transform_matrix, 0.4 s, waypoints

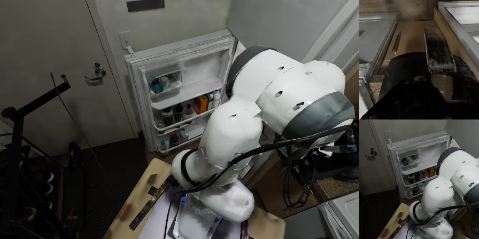R 369 -306 154, 14 -17 -98, 78 63 0, 33. Camera -197 1 950, 54 26 -80, 44 -90 0
matrix: -0.615 0.777 0.136 0.369 0.759 0.630 -0.167 -0.306 -0.216 0.001 -0.976 0.154; gripper: 0.033

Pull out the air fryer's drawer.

matrix: -0.607 0.784 0.127 0.359 0.768 0.620 -0.160 -0.295 -0.204 0.000 -0.979 0.155; gripper: 0.000
